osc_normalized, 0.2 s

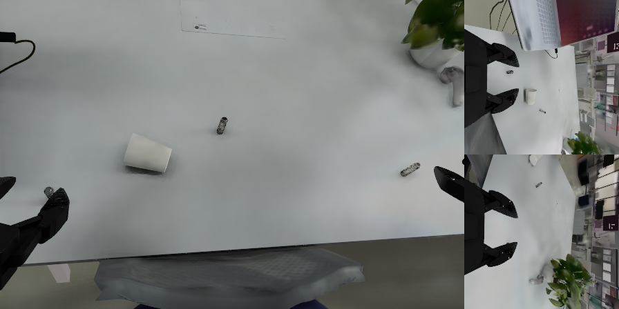R 384 -358 196, 79 15 -59, 19 -98 0, 68. L 371 346 178, 76 -22 -61, -28 -96 0, 61. Camera 171 201 701, 42 -24 -88, -11 -97 22

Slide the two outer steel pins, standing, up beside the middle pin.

[0.022, -0.149, -0.265, -0.011, 0.061, -0.118, 0.18, -0.024, 0.081, -0.282, 0.011, 0.051, 0.018, 0.19]
